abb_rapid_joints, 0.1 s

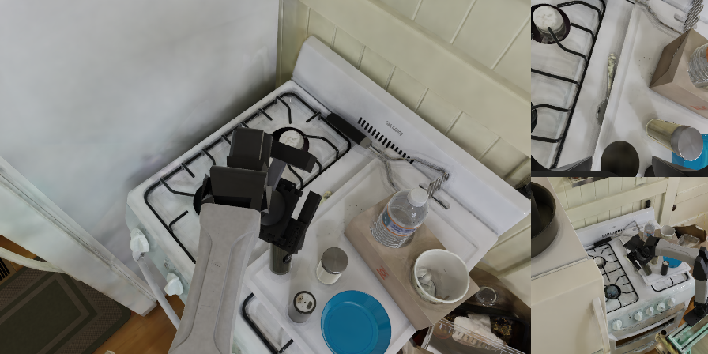R joints 27 104 97 -65 24 18, 353 117 157, 45 -23 -86, 3 -96 27, 74. Camera 148 9 815, 38 27 -88, 58 -82 1
MoveAbsJ [27.3,103.6,97.4,-65.1,24.3,18.0], vmax, fine, tool0;
g_MoveTo 74.0;

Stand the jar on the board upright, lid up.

MoveAbsJ [26.6,104.8,96.4,-64.2,22.7,17.3], vmax, fine, tool0;
g_MoveTo 73.9;
